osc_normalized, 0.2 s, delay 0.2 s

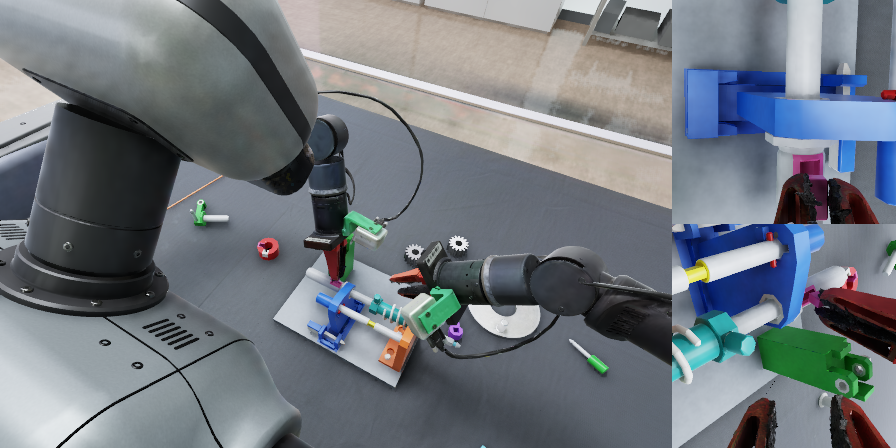R 336 -124 187, -1 76 -65, 16 64 75, 17. L 340 -4 123, -36 -32 -88, -93 0 38, 6. Camera 4 -197 696, 57 33 -76, 50 -87 0

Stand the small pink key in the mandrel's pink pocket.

[0.000, 0.000, 0.000, 0.000, 0.000, 0.000, 0.59, 0.020, -0.003, 0.004, -0.001, -0.006, 0.004, 1.00]
